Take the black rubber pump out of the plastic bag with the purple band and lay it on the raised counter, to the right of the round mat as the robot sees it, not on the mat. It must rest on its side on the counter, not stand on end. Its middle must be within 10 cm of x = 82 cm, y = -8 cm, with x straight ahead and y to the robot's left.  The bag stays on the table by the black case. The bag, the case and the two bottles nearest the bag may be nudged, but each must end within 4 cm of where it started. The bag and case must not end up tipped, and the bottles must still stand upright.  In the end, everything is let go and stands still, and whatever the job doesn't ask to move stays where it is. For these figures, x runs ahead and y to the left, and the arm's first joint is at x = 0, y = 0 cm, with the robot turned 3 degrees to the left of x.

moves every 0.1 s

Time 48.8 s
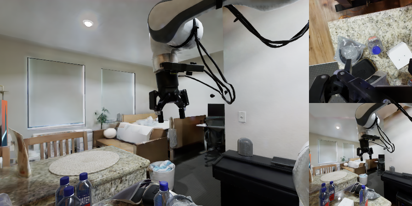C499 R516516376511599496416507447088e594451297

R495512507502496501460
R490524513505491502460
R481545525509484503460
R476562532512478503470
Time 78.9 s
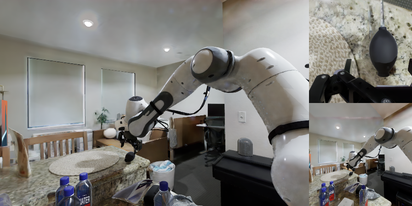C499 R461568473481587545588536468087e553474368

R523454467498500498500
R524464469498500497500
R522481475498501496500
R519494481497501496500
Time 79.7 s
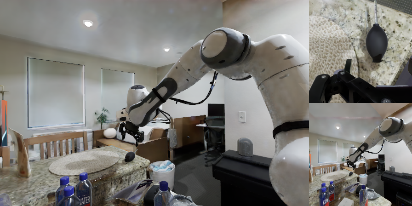C499 R465555466482588545588535467087e558465359

R510499492
R507498494
R504498496
R502499498
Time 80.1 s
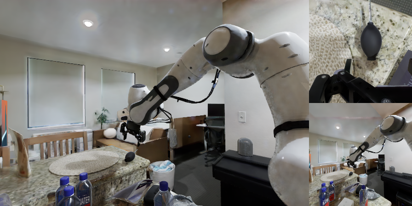C499 R467555464483589543588533467087e559464358

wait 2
R499501502
R498500502
R498500502
R498500502
R498500502
R498500502
R498500502
R498500502
R498500502
R498500502
R498500502
R498500502
R498501501
R498501501
R498502501
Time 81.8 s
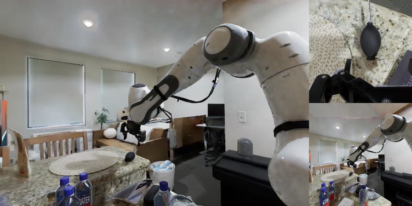C499 R467555464483589543588533467087e559463358

R499501501
hold
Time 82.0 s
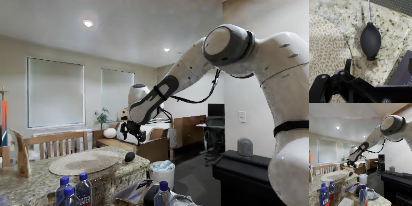C499 R467555464483589543588533467087e559464358

done
